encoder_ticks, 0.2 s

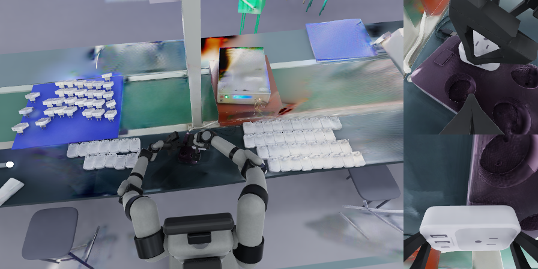R joints -48 14 -55 -68 -70 -27 -62, 562 -26 61, 35 -7 -93, 22 97 1, 82. L joints -29 21 -29 -57 11 -10 -60, 563 71 53, 20 -85 -49, -98 -22 -3, 0. Camera -138 -11 1255, 54 -2 -84, -7 -100 -2
1503,2204,1417,1274,1247,1737,1340,82,1715,2292,1718,1401,2170,1937,1360,0

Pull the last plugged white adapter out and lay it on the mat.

1503,2204,1417,1274,1247,1737,1340,41,1719,2292,1715,1403,2168,1941,1363,0
